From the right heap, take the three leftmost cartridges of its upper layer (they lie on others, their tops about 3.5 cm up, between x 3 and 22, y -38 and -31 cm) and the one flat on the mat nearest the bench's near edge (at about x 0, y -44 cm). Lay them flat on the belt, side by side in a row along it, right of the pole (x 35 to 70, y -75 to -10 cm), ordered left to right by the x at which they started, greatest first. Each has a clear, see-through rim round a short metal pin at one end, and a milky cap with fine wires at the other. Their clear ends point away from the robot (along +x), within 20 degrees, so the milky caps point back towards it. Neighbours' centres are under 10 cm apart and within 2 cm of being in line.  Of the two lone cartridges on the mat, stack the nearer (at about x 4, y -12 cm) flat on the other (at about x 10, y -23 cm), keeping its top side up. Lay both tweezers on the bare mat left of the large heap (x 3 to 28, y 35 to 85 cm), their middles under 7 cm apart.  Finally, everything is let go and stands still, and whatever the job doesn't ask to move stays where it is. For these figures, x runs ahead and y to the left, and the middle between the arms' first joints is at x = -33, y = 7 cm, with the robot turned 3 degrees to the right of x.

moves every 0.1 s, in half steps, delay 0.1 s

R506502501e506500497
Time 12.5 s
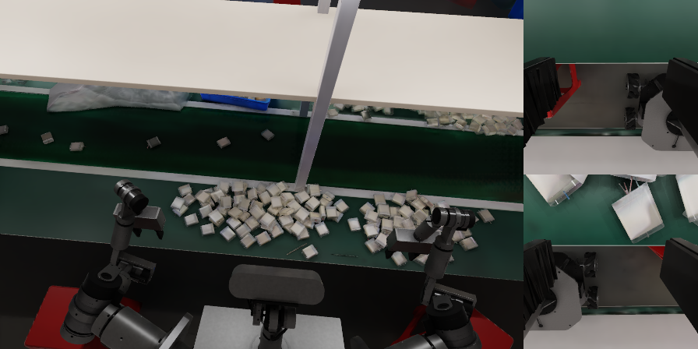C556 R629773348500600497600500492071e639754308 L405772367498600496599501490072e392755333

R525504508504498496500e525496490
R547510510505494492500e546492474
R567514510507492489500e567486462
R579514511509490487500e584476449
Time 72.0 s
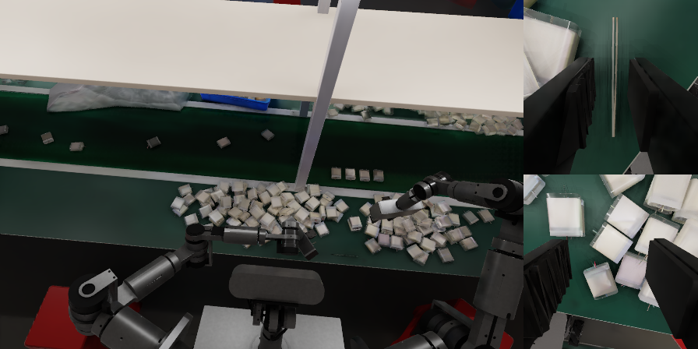C556 R617765380498598519599499516051e641636326 L550791365529594517550500414023e458722344

L504502502e501484510
L503500506
L504500502
L504500502
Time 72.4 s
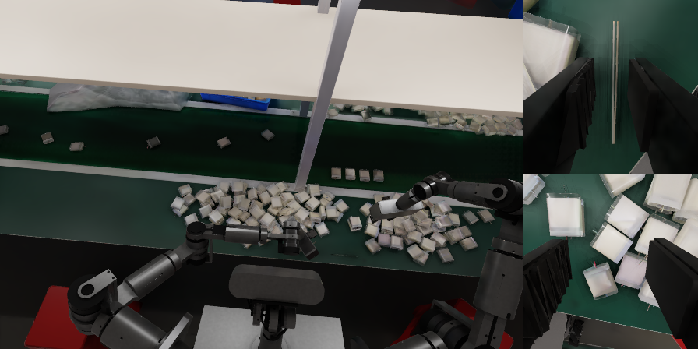C556 R617765380498598519599499516051e641636326 L551791365529594517550500414023e459720345

L504500500
L504502502e501488506
L504502502e501486508
L502500504
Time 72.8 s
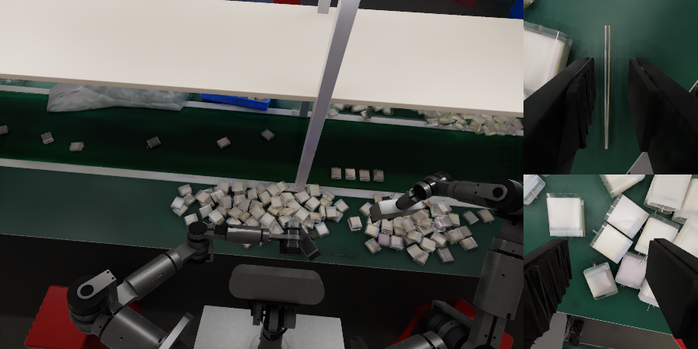C556 R617765380498598519599499516051e641636326 L552791365529594517550500413023e460719344

L504500502
L504502500
L502502500
Le497490506
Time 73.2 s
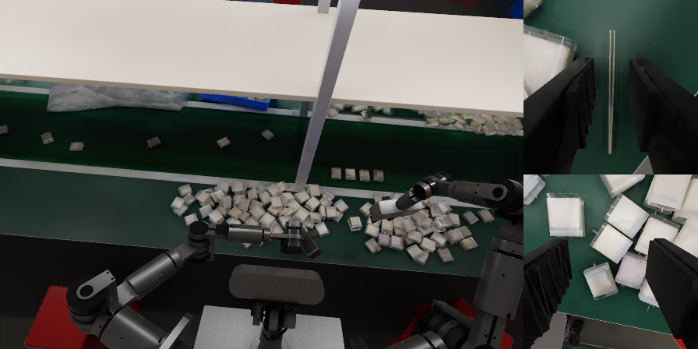C556 R617765380498598519599499516051e641636326 L552791365529594517550500414023e460717344

Le497490508
hold
hold
hold
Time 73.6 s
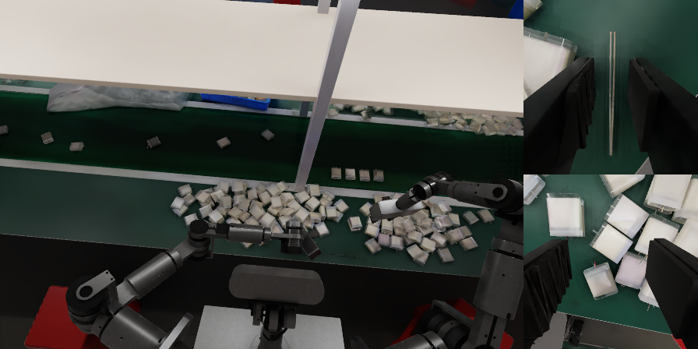C556 R617765380498598519599499516051e641636326 L553791366529594517550500413022e460716345

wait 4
L502502500502502498500
hold
hold
L500504500
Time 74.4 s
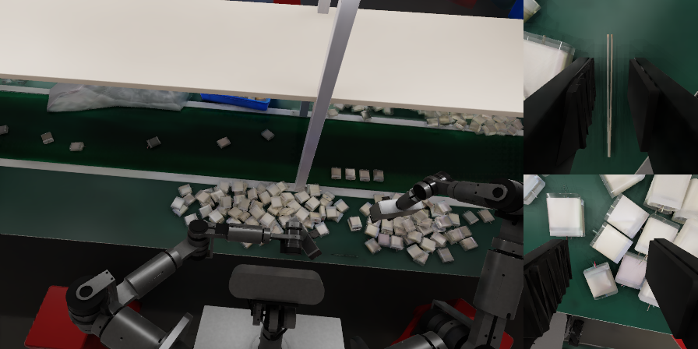C556 R617765380498598519599499516051e641636326 L553791365530594517549500413022e460716345

L500504500
L500504500e499490506
L502504500e499488506
hold
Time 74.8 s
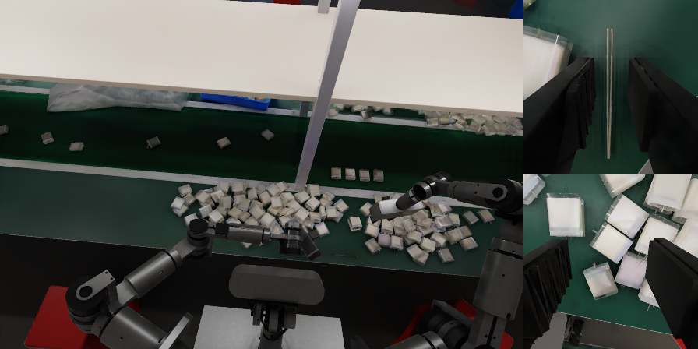C556 R617765380498598519599499516051e641636326 L553793365529594517549500413022e460716345

L500504500
L500504500
L500504500
L502504498
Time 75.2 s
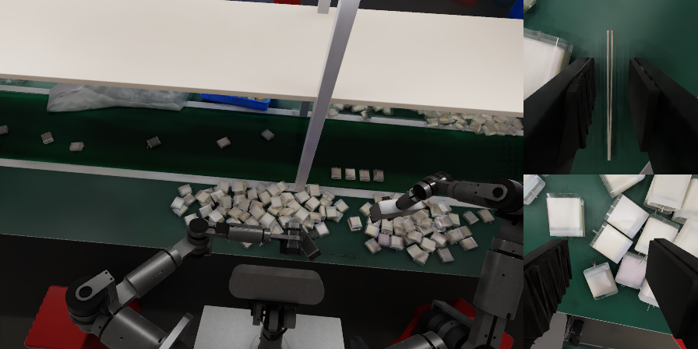C556 R617765380498598519599499516051e641636326 L553793365530594517549500413022e460715346

L500504498
L500504500e499490506
L500504500e499488506
L500500500
L500500500
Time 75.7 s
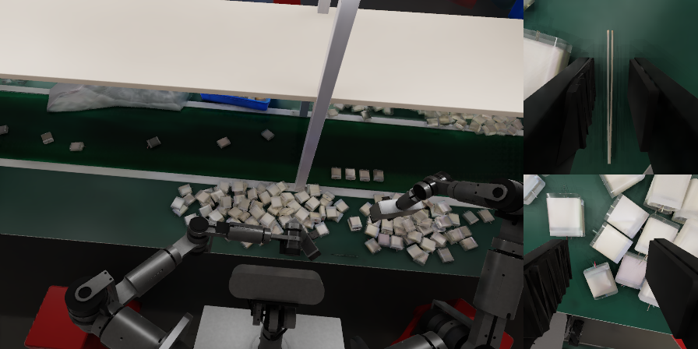C556 R617765380498598519599499516051e641636326 L553793365530594517549501413022e460714346

hold
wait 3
L500500500500500500478
L500500500500500500478
hold
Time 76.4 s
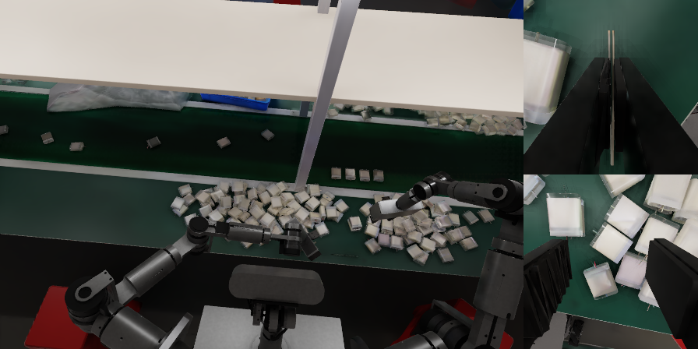C556 R617765380498598519599499516051e641636326 L553793365530594517549501413003e460713347

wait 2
L500464500
L500430500
L473418508494488499498
L443416513488476501498
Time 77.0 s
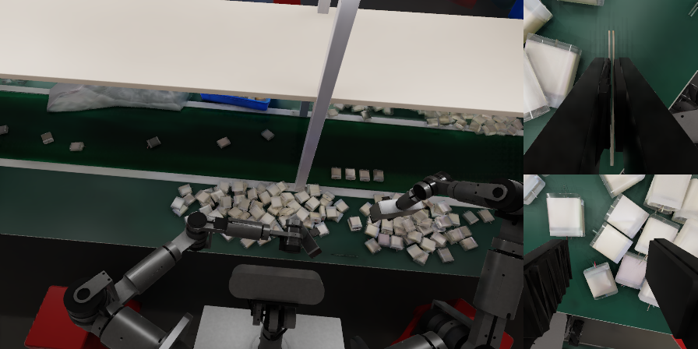C556 R617765380498598519599499516051e641636326 L550783365529594516552499415003e457709351

L425422518486470501498
L417428517486468499498
L451460512492482499498
L492492505
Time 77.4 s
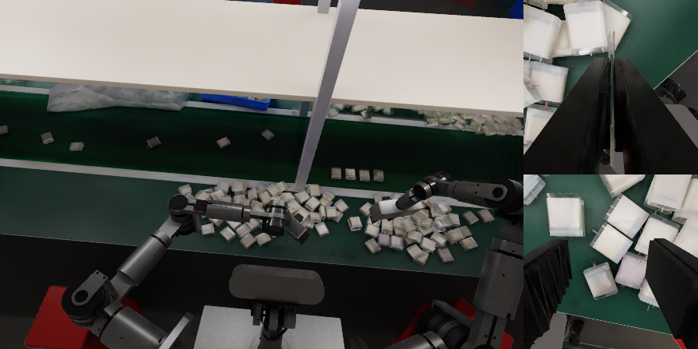C556 R617765380498598519599499516051e641636326 L535769369525596513569492428003e447703358

hold
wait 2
L493498507502498500498e494498503
L474500528502490502498e481494510
L449502557502478504498e463490517
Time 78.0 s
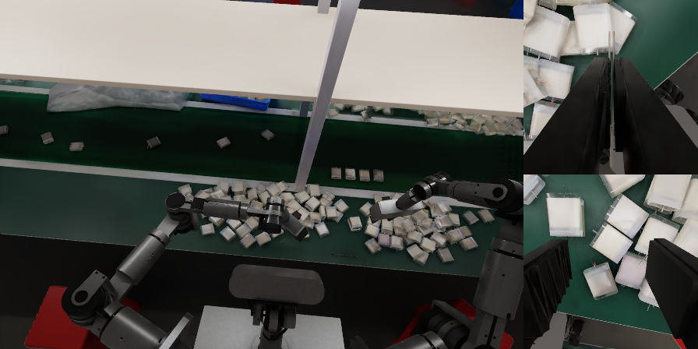C556 R617765380498598519599499516051e641636326 L533769371525596514571492430003e442702360

L420502579504466504498e444484525
L394500595504458504498e426480528
L367500606504452506498e412476528
L343500608506444505498e400472525
